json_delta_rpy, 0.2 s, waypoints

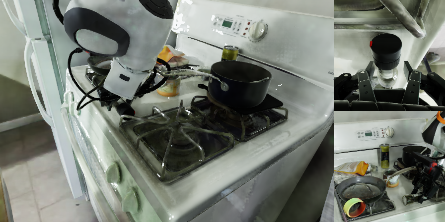R 449 132 24, 1 53 -85, -100 6 2, 59. Camera 227 -363 342, 54 66 -53, 79 -61 5

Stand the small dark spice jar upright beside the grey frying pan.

{"arm": {"position": {"x": 2.2, "y": -0.9, "z": 0.0}, "rotation": {"roll": 0.1, "pitch": 0.0, "yaw": -0.1}}}
